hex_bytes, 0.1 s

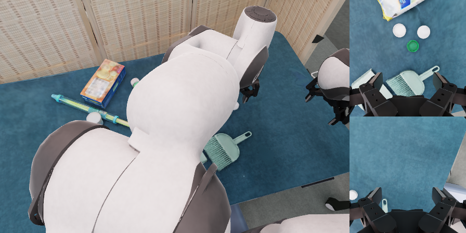R 439 638 375, 0 100 0, 51 0 -86, 85. L 181 675 441, 0 100 -1, 100 0 -7, 85. Camera 840, 0 87 49, 100 0 0

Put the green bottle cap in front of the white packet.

8008008008008008000017FA80180480080080000E
